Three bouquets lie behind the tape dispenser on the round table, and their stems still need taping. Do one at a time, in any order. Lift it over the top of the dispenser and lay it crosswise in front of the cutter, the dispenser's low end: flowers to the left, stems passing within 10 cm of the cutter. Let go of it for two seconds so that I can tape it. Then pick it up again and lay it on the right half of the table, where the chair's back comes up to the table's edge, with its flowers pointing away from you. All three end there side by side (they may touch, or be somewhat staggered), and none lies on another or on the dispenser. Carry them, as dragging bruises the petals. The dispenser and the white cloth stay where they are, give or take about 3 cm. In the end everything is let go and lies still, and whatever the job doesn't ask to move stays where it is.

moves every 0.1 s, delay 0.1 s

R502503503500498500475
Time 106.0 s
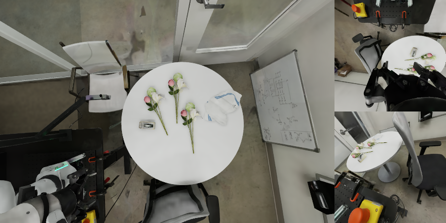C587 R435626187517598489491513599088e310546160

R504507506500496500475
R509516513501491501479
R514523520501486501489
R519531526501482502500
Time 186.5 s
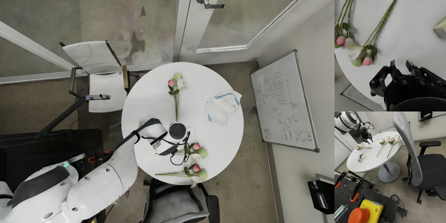C587 R519720230510599489435515575045e425591190

R497504540498478499500
R499504534498480499500
R499504538499479499500
R499504542499478498500
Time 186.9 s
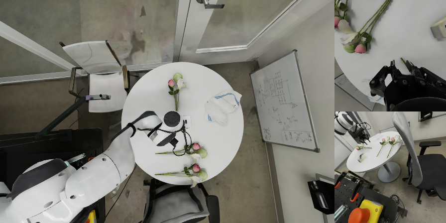C587 R518719241515598488423519561045e424593194

R500504536499481499500
R500505540499480498500
R500505543500478497500
R500505536500481498500
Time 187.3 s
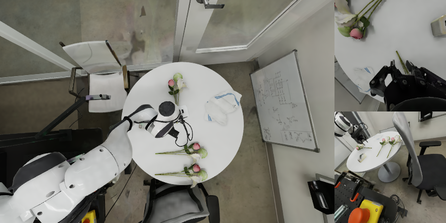C587 R516719252519598489413522545045e422595199

R500505540500479498500
R501505543500478497500
R502505537501481497500
R501505537502482497500
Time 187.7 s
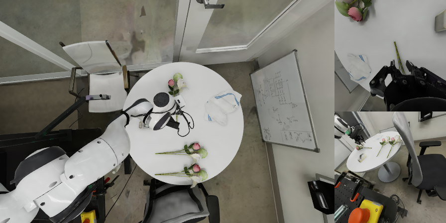C587 R514719264524597491407526527045e421598203

R502505535502482498500
R503505531502484498500
R503504528502485498500
R503505525502487498500
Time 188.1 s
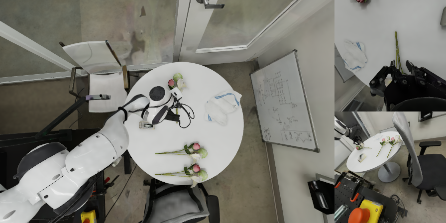C587 R513719273528596495405528513045e420601205

R503504522502488499500
R503504519502490499500
R503504517502491499500
R503504515502492499500
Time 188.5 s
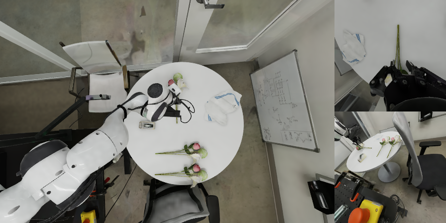C587 R513719278530595497405530504045e420603207

R502504515502492499500
R502504515502492499500
R502503513502493500500
R503503510502495500500
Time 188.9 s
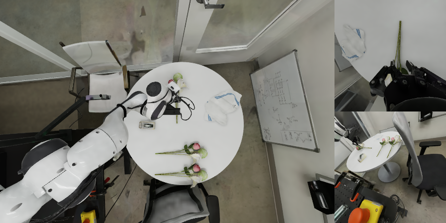C587 R513720281531595498405531499045e419604208

R503503508502496500500
R503503506502497500500
R503504505502497501500
R503504505502497501500
